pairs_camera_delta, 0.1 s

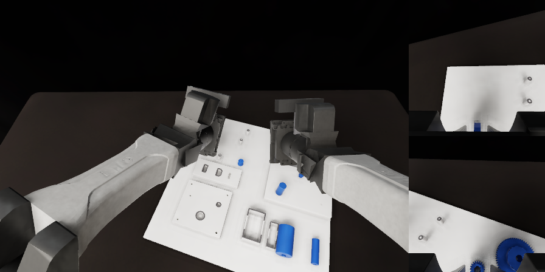R 193 43 624, -3 -19 98, 100 -4 2, 35. L 7 20 644, 26 -18 95, 94 28 -20, 29. Camera 559, -1 -59 -80

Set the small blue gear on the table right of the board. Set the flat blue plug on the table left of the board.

R: grip=-35 | L: grip=-29
